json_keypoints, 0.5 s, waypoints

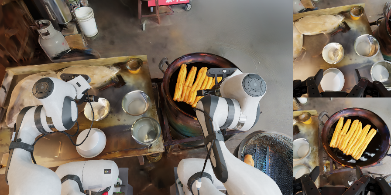R 348 -304 448, 48 1 -88, 0 -100 -2, 90. L 347 300 420, 42 -3 -91, -9 -100 -1, 80. Camera -95 -13 1162, 52 2 -86, -1 -100 -2
{"right": {"points": [291.3, -305.5, 553.2, 348.6, -249.1, 448.6, 348.2, -358.7, 446.7]}, "left": {"points": [296.3, 303.2, 528.7, 342.0, 250.2, 419.2, 351.2, 349.3, 420.3]}}

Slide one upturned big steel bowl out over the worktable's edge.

{"left": {"points": [334.9, 302.0, 346.6, 314.4, 252.6, 228.0, 376.5, 331.3, 226.9]}}
